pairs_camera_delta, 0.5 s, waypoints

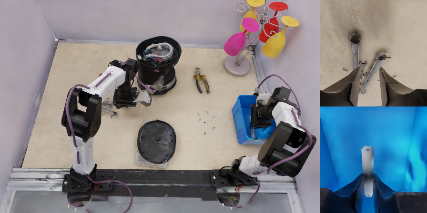R 428 88 1002, -5 20 98, 100 5 4, 14. L -185 -11 1002, -3 52 85, -9 85 -52, 27. Camera 956, 5 -46 -88

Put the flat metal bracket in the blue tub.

R: position x=+2 y=-13 z=+23 rotation rx=+5.7 ry=-0.5 rz=-2.3 grip=-14 | L: position x=-20 y=-7 z=+49 rotation rx=+2.9 ry=+2.0 rz=+6.6 grip=+1
